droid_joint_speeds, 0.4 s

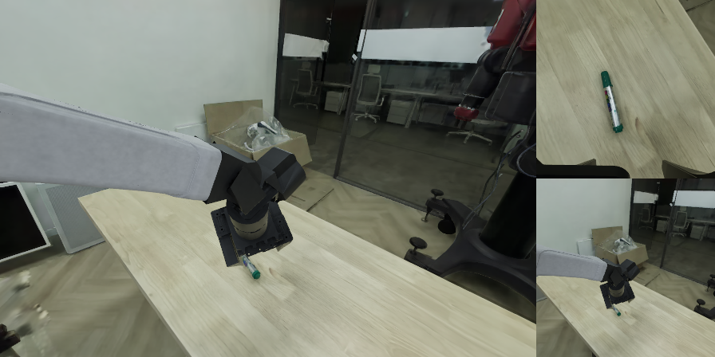R joints -9 139 115 -39 -27 -65, 562 -50 114, 47 39 -79, 82 -51 24, 73. Camera 297 -274 462, 69 56 -45, 64 -76 4

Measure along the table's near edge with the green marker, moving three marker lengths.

[0.00, 0.21, 0.31, -0.23, -0.11, -0.34, 0.02]
